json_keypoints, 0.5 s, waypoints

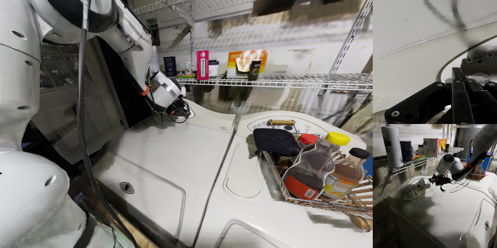R 715 48 80, 51 -24 -82, 43 90 0, 0. Camera 62 -322 441, 74 44 -51, 48 -87 -6
{"arm": {"points": [653.4, 77.7, 178.4, 710.6, 39.4, 79.7, 719.2, 57.5, 79.7]}}

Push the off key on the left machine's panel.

{"arm": {"points": [669.8, 77.9, 169.8, 727.4, 39.6, 71.2, 736.0, 57.7, 71.3]}}
